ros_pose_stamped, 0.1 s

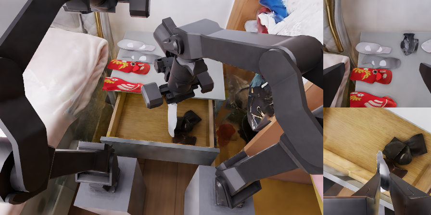R 222 -2 411, 11 11 -99, 46 -89 -5, 7. L 349 160 611, 75 -1 -66, -1 -100 0, 86. Camera -108 0 879, 55 6 -84, 11 -99 0
right_pose: {position: {x: 0.2220, y: -0.0020, z: 0.4107}, orientation: {x: -0.969, y: -0.235, z: -0.064, w: 0.041}}
right_gripper: {position: 0.0067}
left_pose: {position: {x: 0.3492, y: 0.1605, z: 0.6112}, orientation: {x: 0.910, y: -0.002, z: 0.414, w: 0.003}}
left_gripper: {position: 0.0859}

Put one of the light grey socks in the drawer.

right_pose: {position: {x: 0.2150, y: 0.0164, z: 0.3304}, orientation: {x: -0.972, y: -0.234, z: -0.019, w: 0.014}}
right_gripper: {position: 0.0000}
left_pose: {position: {x: 0.3492, y: 0.1605, z: 0.6113}, orientation: {x: 0.910, y: -0.002, z: 0.414, w: 0.002}}
left_gripper: {position: 0.0860}
